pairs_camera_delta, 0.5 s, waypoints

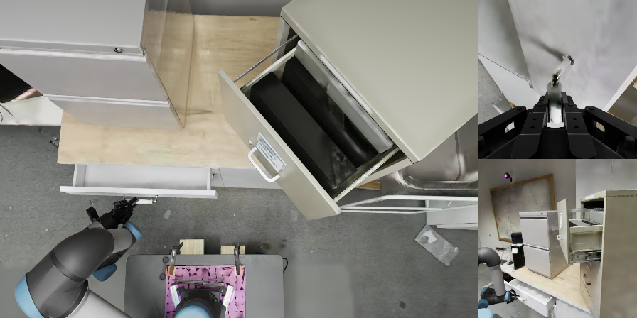R -415 174 1490, 63 -55 55, 1 -70 -72, 12. Camera 1414, 0 -20 -98

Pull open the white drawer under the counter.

position x=+0 y=+38 z=-11 rotation rx=+0.4 ry=+0.1 rz=-0.1 grip=-12
